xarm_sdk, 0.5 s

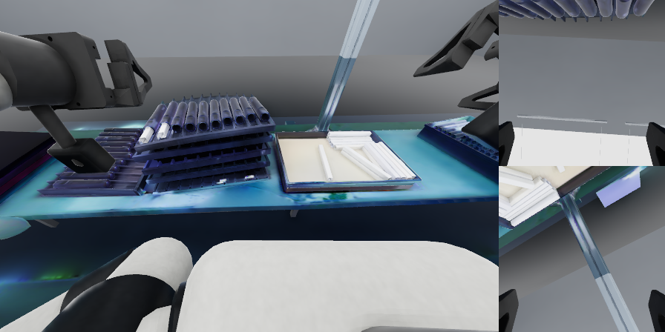R 326 -247 405, 76 2 -65, 31 87 39, 89. L 322 262 409, 92 -2 -39, 0 100 -5, 89. Base. Camera 62 59 496, 69 0 -72, 0 -100 0
right.set_servo_cartesian([325.5, -247.5, 404.5, 148.6, 40.7, 138.7])
right.set_gripper_position(841)
left.set_servo_cartesian([321.5, 262.1, 408.7, -172.8, 66.9, -173.2])
left.set_gripper_position(843)
base.move(0.0, 0.0, 0.0)

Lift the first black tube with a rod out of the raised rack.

right.set_servo_cartesian([325.5, -247.7, 404.7, 148.7, 40.8, 138.7])
right.set_gripper_position(840)
left.set_servo_cartesian([321.6, 262.2, 408.6, -173.0, 66.9, -173.4])
base.move(24.6, 3.3, 0.0)
